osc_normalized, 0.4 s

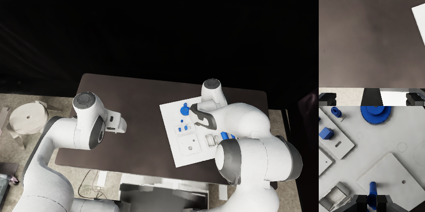R 537 -238 118, -7 -18 -98, 91 -41 0, 10. L 332 253 310, 1 0 -100, -1 -100 0, 78. Camera 40 1 1189, 44 3 -90, 10 -100 1

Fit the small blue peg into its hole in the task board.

[-0.213, 0.101, 0.047, 0.393, -0.179, -0.013, 1.00, 0.000, 0.000, 0.000, 0.000, 0.000, 0.000, -1.00]
